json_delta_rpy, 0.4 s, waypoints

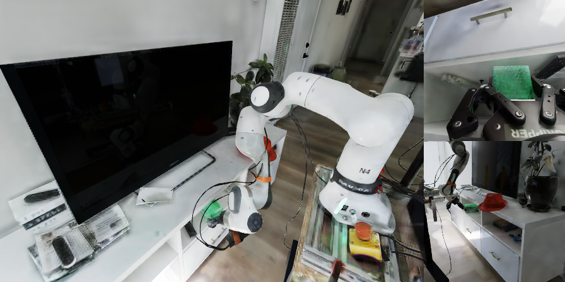R 454 82 -137, 65 -30 -70, 41 91 -1, 73. Camera 148 678 744, 42 -73 -54, -86 -51 3

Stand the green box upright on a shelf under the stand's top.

{"arm": {"position": {"x": 33.3, "y": -42.8, "z": -17.6}, "rotation": {"roll": 0.9, "pitch": 0.7, "yaw": 0.6}, "grip": 0.38}}
